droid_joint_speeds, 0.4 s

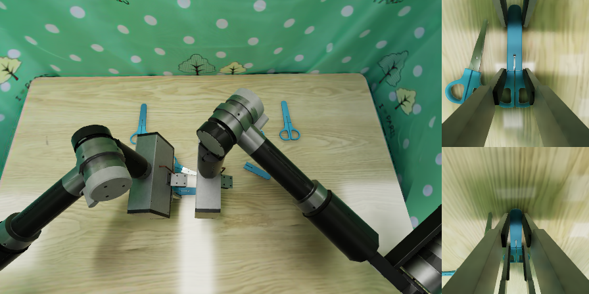R joints 140 -107 -133 -61 26 104 141, 410 57 21, 0 7 -100, -100 4 0, 15. L joints -108 -84 143 -106 -28 98 31, 411 123 19, -1 -27 -96, -100 2 1, 21. Camera 268 41 621, 39 -4 -92, -4 -100 3

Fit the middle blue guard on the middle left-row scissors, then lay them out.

[0.05, 0.02, -0.09, 0.01, 0.10, -0.02, 0.06, 0.88, 0.00, 0.00, 0.00, 0.00, 0.00, 0.00, 0.00, 0.80]
